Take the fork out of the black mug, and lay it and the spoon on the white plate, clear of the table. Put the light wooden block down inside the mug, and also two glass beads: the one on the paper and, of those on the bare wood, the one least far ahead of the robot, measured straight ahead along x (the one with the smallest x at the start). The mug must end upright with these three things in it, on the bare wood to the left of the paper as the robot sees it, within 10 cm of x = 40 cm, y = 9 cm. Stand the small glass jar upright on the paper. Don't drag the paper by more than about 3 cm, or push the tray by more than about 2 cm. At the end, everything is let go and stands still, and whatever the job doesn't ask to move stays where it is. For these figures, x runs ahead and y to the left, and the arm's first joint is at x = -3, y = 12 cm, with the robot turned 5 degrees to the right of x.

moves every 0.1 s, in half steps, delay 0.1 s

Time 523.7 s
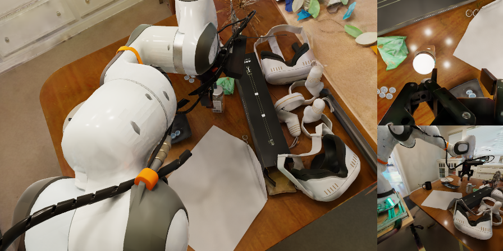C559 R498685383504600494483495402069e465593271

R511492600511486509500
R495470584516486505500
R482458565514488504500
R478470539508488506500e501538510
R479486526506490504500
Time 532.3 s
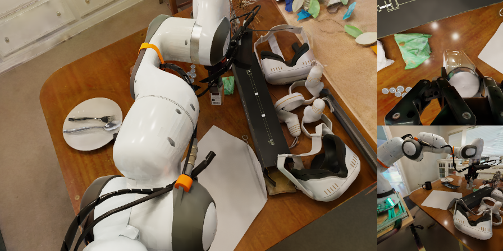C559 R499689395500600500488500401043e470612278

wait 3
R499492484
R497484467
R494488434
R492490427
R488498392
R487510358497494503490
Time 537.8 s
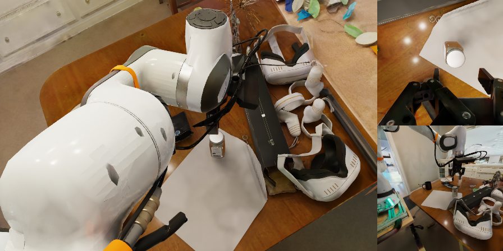C559 R497674354500600500489500401064e463565247

R499494496
R499494498
R499494498
hold
hold
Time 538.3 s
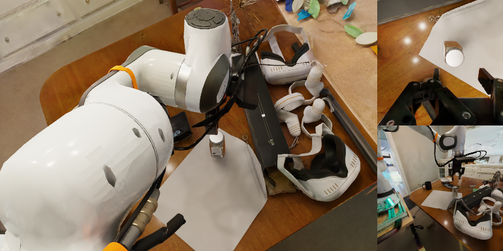C559 R496673354500600500489500401064e463565246

hold
hold
hold
hold
hold
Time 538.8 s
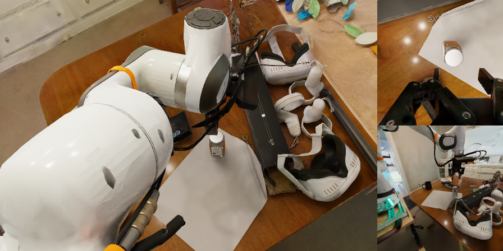C559 R496673353500600500489500401064e462565246

hold
hold
hold
hold
hold
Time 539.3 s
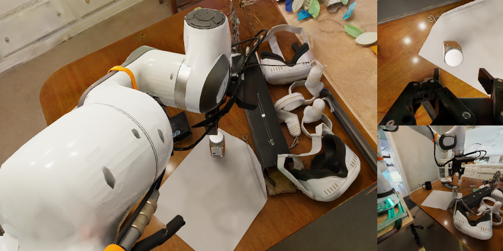C559 R496673353500600500489500401064e462565246

hold
hold
hold
hold
hold
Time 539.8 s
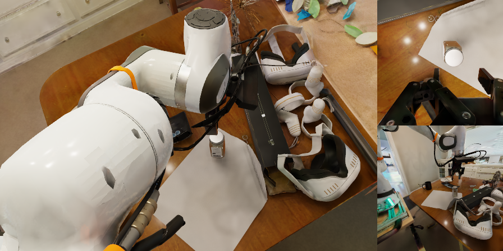C559 R496673353500600500489500401064e462565246

done
